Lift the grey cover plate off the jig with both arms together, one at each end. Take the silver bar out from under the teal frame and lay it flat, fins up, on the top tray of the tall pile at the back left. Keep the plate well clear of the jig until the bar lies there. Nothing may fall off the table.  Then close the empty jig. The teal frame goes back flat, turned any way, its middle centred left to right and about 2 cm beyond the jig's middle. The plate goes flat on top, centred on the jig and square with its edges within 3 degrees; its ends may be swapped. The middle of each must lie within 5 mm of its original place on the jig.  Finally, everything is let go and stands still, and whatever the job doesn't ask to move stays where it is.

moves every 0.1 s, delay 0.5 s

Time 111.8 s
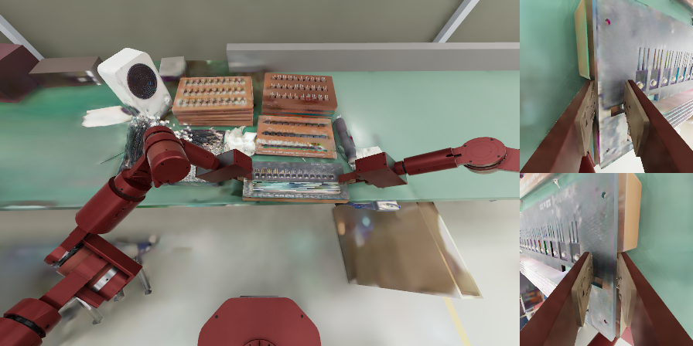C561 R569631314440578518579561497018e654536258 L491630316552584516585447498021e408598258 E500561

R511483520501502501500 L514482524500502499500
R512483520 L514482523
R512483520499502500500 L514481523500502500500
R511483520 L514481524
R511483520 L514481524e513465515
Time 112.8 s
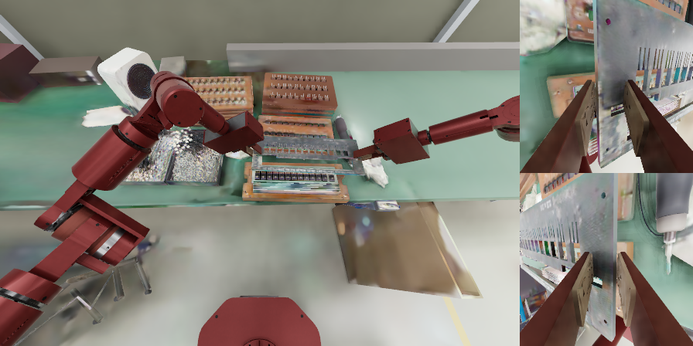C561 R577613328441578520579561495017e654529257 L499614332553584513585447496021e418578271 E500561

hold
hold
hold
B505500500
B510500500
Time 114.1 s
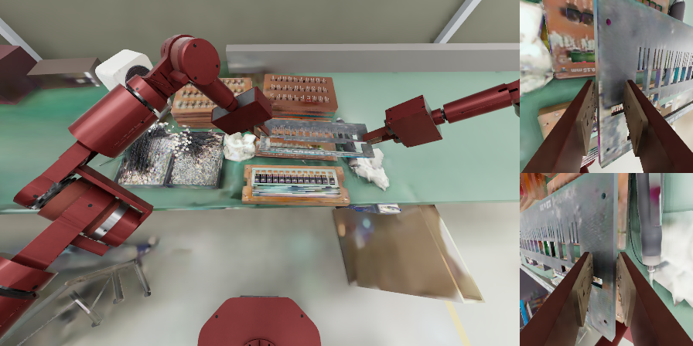C562 R582605338441578521579561494017e653526262 L505605343553584514585447495020e427561276 E500561

B519500500
B519500500
B518500500
B518500500
B518500500
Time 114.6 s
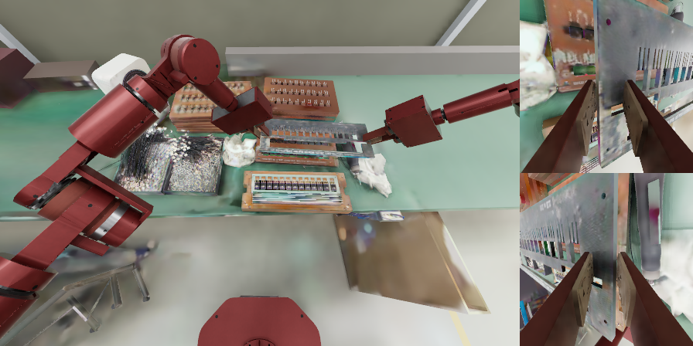C560 R583610337441578521579561494017e653531260 L506610342553584513585447494020e428566275 E500561

B519500500
B519500500
B519500500
B519500500
B519500500
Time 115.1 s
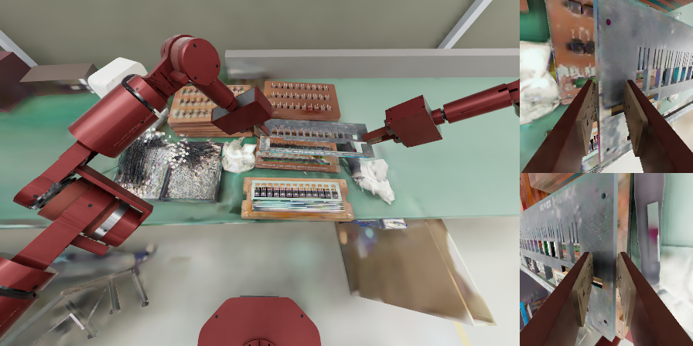C561 R582605336441578521579561494017e652526259 L505605342553584513585447494020e427561275 E500561

B519500500
B519500500
B518500500
B518500500
B518500500
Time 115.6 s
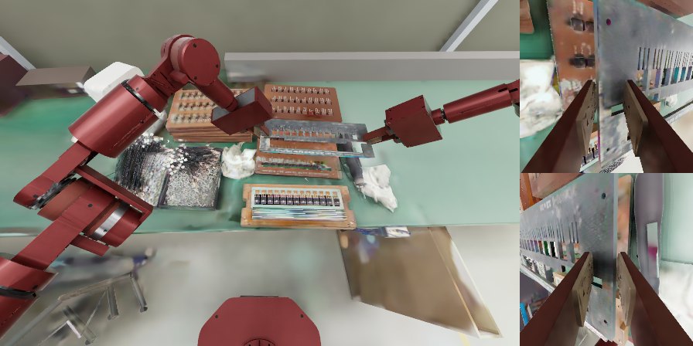C561 R582605338441578520579561495017e653526262 L505605343553584514585447495020e428561275 E500561

B518500500
B519500500
B519500500
B519500500
B519500500
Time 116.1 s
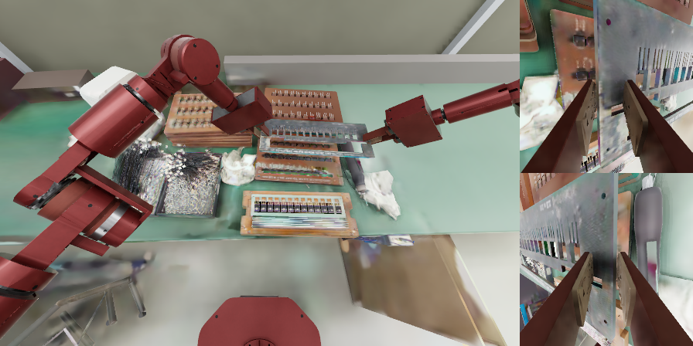C561 R583610341441578521579561494017e653531264 L506610346553584513585447494020e427566280 E500561

B519500500
B519500500
B518500500
B518500500
B518500500
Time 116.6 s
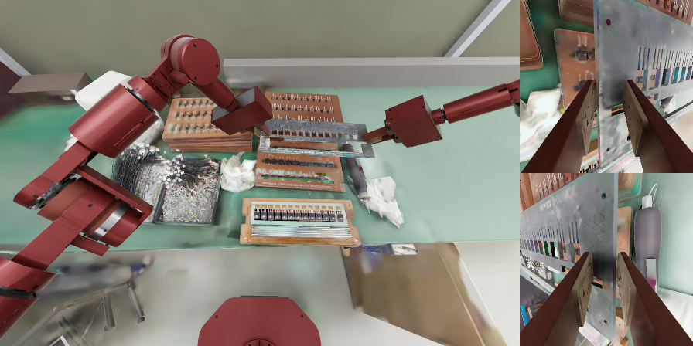C562 R584609336441578522579561493017e653531258 L506609342553584513585447493020e428565275 E500561

B519500500
B519500500
B519500500
B519500500
B519500500
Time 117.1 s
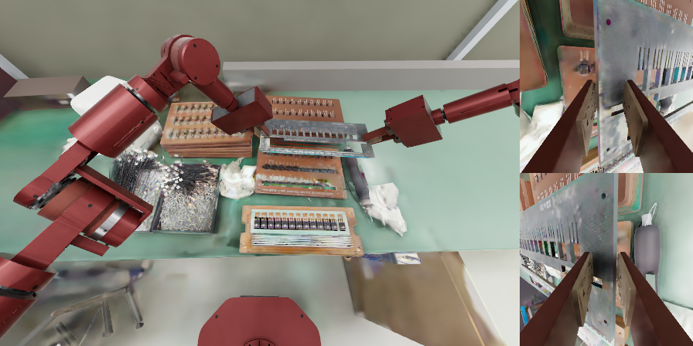C561 R583604337441578521579561495017e654526260 L506604341553584514585447495020e428560274 E500561

B519500500
B519500500
B518500500
B518500500
B518500500
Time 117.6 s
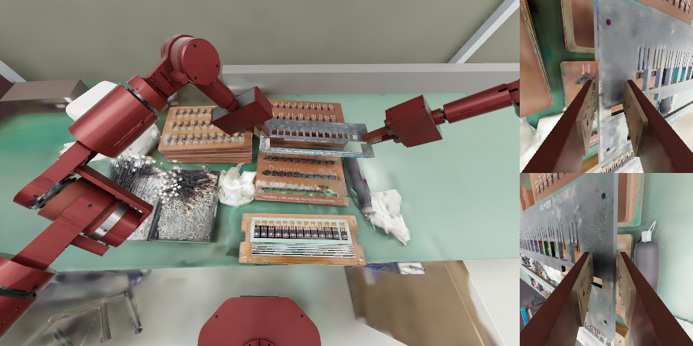C561 R585603336441578521579561494017e655524259 L508603341553584513585447494020e429559274 E500561

B519500500
B519500500
B519500500
B519500500
B518500500
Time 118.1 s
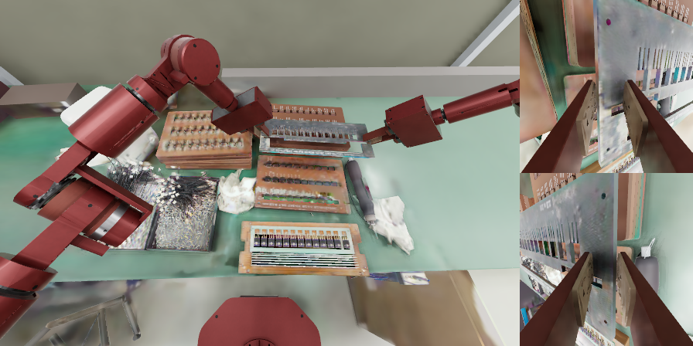C561 R581606341441578521579561494017e651527265 L503606346553584514585447495020e426562278 E500561

B518500500
B518500500
B519500500
B519500500
B519500500
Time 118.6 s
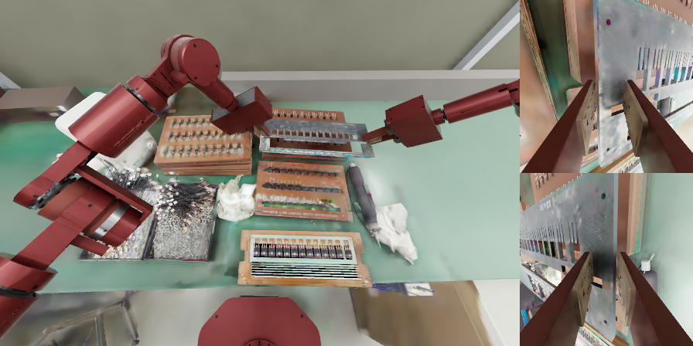C561 R583605337441578521579561494017e653526260 L505605342553584514585447495020e427561274 E500561

B519500500
B514500500
B509500500
hold
hold
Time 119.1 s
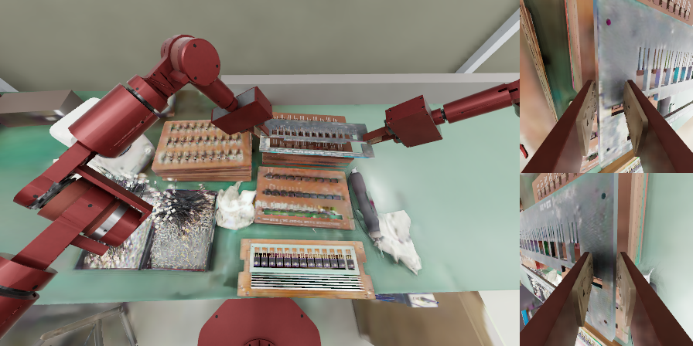C561 R582605341441578521579561494017e652526264 L505605346553584514585447494020e427561279 E500561

hold
hold
R500506500501501501500 L501506501
R500511501 L502511502
R501512501 L502511501
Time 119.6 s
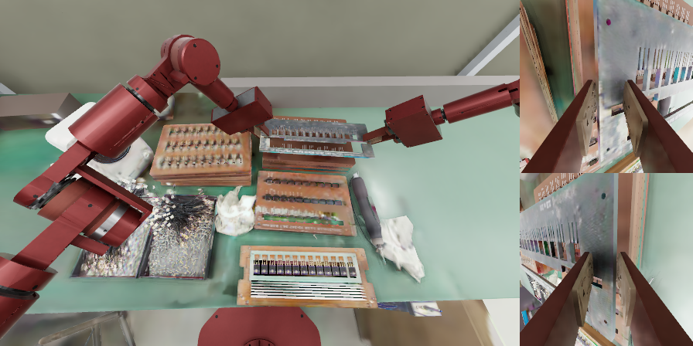C560 R577602336441578521579561494017e648524259 L500602341553584514585447495020e422558273 E500561

R500510501 L501510501
R500509501 L501510501e500497501
R499509501 L501509500e499496501
R499508501 L500508500
R499505501 L500505500
R499505501e501509500 L500505500
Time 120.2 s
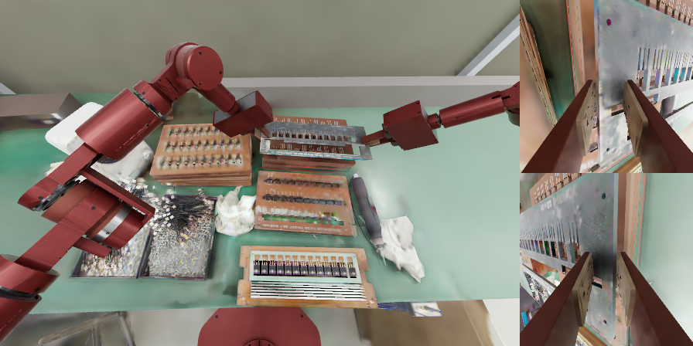C560 R578606336441577522578562494017e648526259 L500606341553584514585447494020e423559273 E500561

R499505500e501509500 L500506500
R500506500 L501506500e500496501
R500505500 L500505500e500495501
R499504500 L500504500
R499504500 L501504500
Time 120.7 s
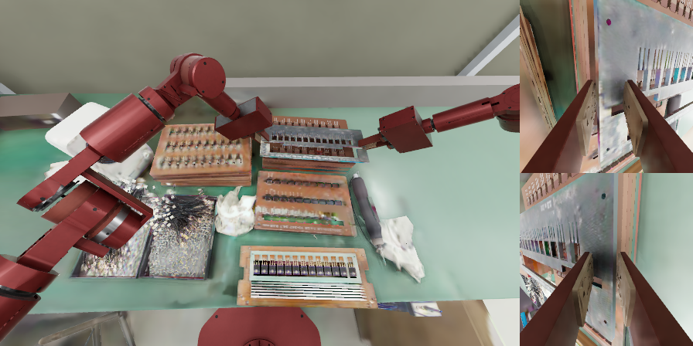C560 R578610337441577522578562494017e648528260 L500610342553584514585447495020e422559273 E500561

R499504500 L500504500
R500503500 L500503500
R500503500 L500503500e500495501
R500503500 L501503500e500494502
R499502500 L500502500
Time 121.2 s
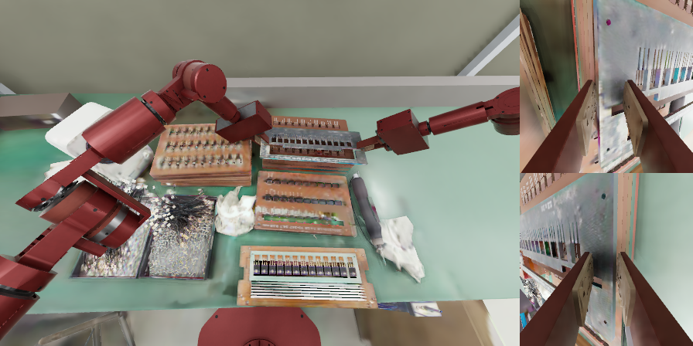C560 R578612337441577522578562494017e648531260 L500612342553584514585447495020e421560273 E500561

R499502500 L500502500
R500502500 L500502500
R500503500 L500503500
R499502501 L500503500
R499502500 L501503500e501495501
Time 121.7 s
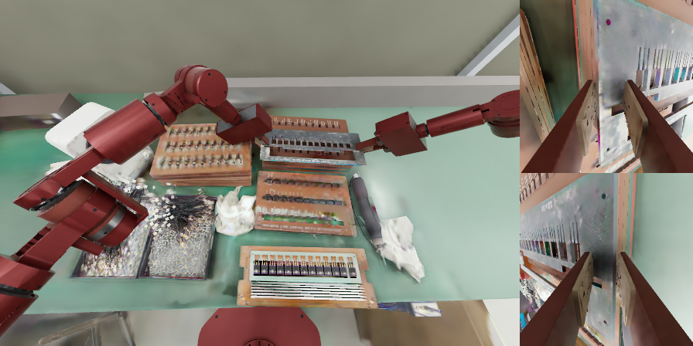C560 R578614337441577522578562494017e648532260 L500614341553584514585447495020e421559273 E500561

R500503500 L500502500e501494501
R500502500 L500501500
R499502500 L500502500
R499502500 L500503500
R500502500
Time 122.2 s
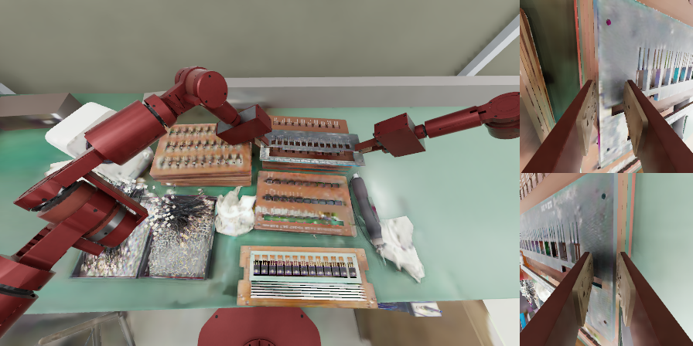C560 R578615337441577522578562494017e647533260 L500616342553584514585447495020e421560273 E500561

Le502495501
Le502495501
hold
hold
hold
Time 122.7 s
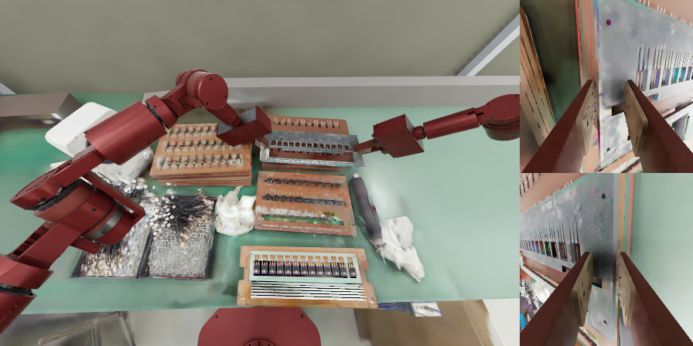C560 R578616337441577522578562494017e647534261 L500616342553584514585447495020e420559273 E500561

R501500500500499500514 L499500500499500501514
R502500500500499500511 L498500501499500501508
R504497499 L497496500
R505492499 L494492500
R509482497 L489482499
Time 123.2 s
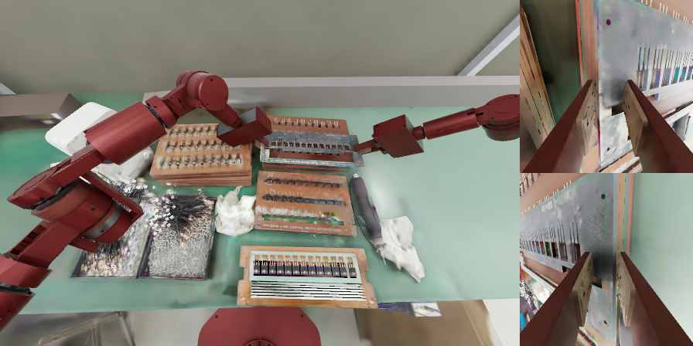C560 R578617337441577522578562494017e647534261 L500617341553584514585447495020e420558273 E500561

R512474495 L486474497
R508468485 L489469487
R504466475 L493467476
R503480484 L495482485e478495503
R502495496 L497496498e491496502
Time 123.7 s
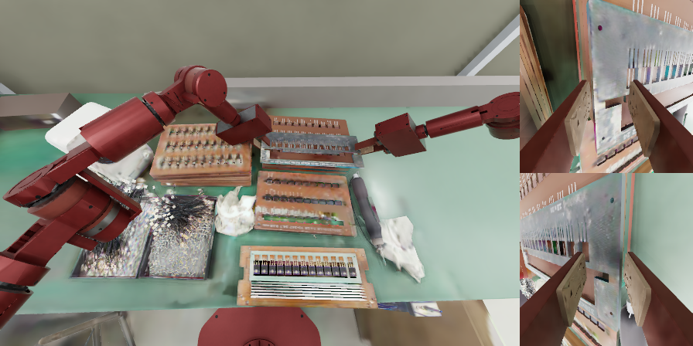C560 R579614336440577521578562495029e648532260 L500614341553584513585447495028e418557274 E500561

L498500501
hold
hold
hold
R492502495500497499500e496499504
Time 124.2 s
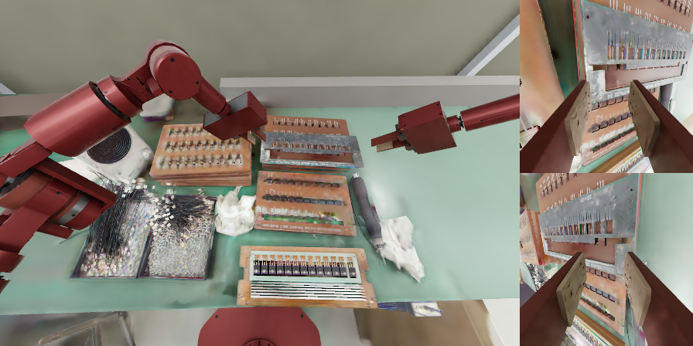C560 R581601329440577521578563495029e654523253 L496601334553584513585447495028e407554276 E500561

R468507481499487495500e487498513
R441514460499475491500e473498526
R425519440500464487500e460497534
R422523425502456483500e448497538
R429524416505451481500e437497538
R442523414508449481500e430496534
R456521421511450482500e426497527
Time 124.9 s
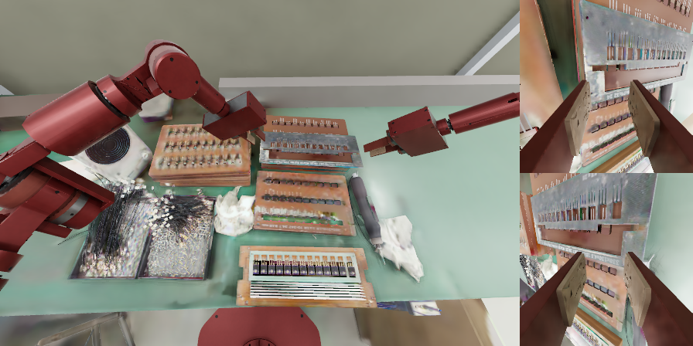C561 R578605325442580514581558504029e654524258 L502602337553584512585447494028e412556281 E500561

R467517432513452484500e427498520
R474513445514456487500e431499512
R480508459514464491500e442500506
R485505471511473495500e457500501
R491503484506484498500e475500500
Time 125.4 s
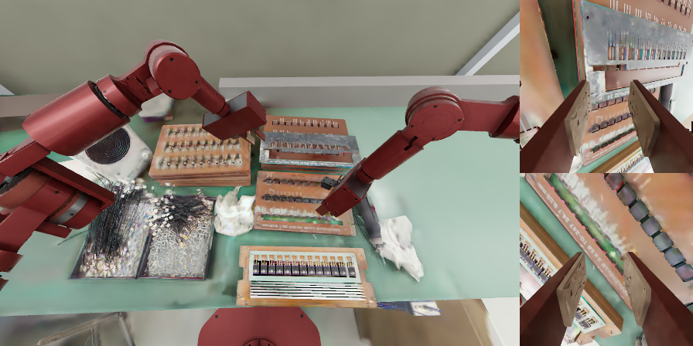C561 R543617284474595484562529573029e626523276 L502602337553584512585447494028e412556281 E500561

R496501494502494499500e490500500
hold
hold
hold
hold
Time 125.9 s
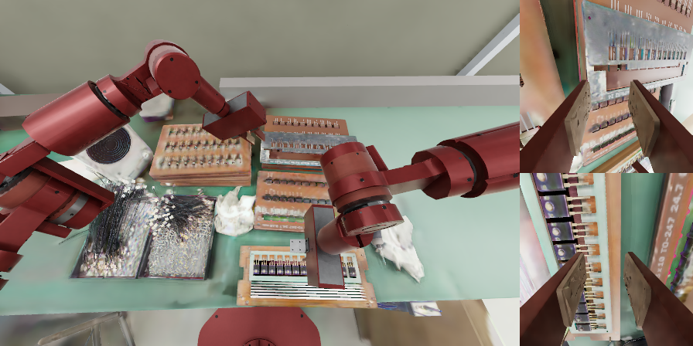C561 R532622261499600498506502600029e597522281 L502602337553584512585447494028e412556281 E500561

R499504500e498503500
R498513499e495509501
R497515499e494511502
R498508499e497506501
R500502499
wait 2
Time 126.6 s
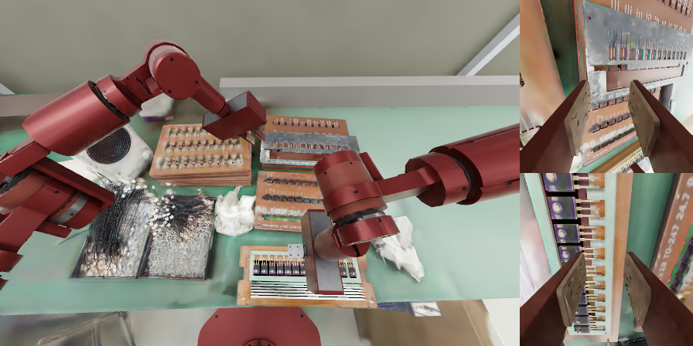C561 R531623260500600499502501600029e594523281 L502602337553584512585447494028e412556281 E500561

hold
R500503500e499502500
R501509500e499505501
R501510499e499506501
R500505500e499504500
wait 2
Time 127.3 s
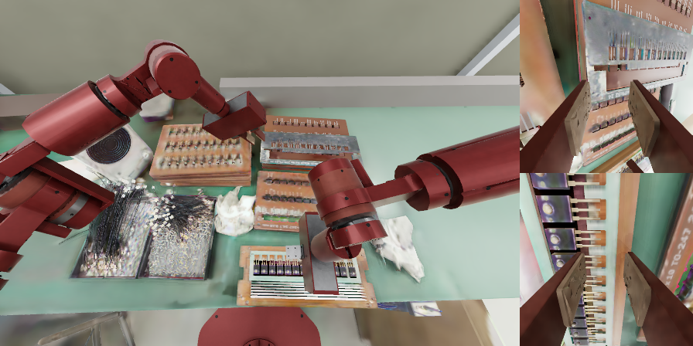C561 R531626260500600499502501600029e593525281 L502602337553584512585447494028e412556281 E500561

hold
hold
R500500500500500500482 L500501500500500500522
R500500500500500500481 L500500500500500500522
R501500499500500500488 L500500500500500500505
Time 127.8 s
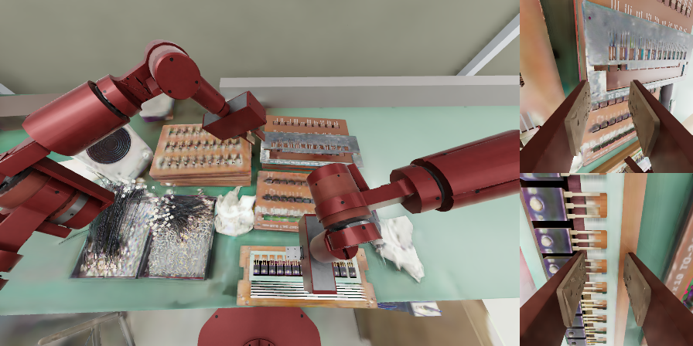C561 R531629260500600499503501600028e592527282 L502602337553584512585447494028e412556281 E500561

R500500499500500500488
R500500500500500500488
hold
hold
hold
hold
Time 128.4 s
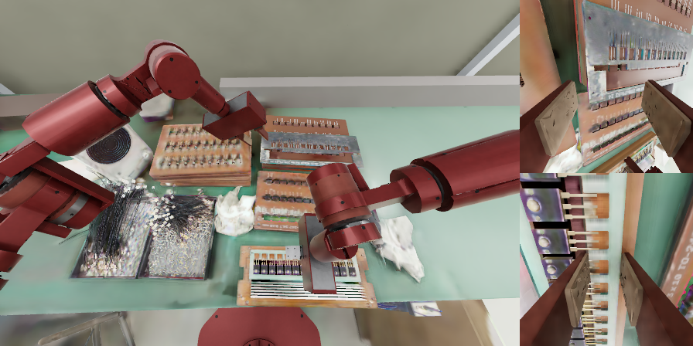C561 R531629260500600500503500600023e592527281 L502602337553584512585447494050e412556281 E500561

hold
R500497500
R500493500
R500485500
R500479500
R518475506
R536473512
R542473516
R542473515
R542473514
R542473514
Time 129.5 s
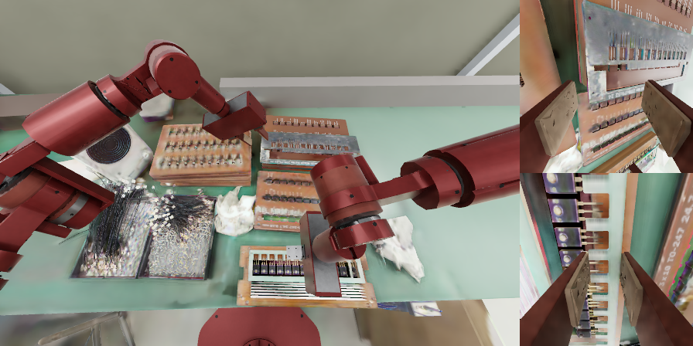C561 R532622260500600499502501600023e596522280 L502602337553584512585447494050e412556281 E500561

R542473514
R542472515
R542472515
R543473514
R543473514
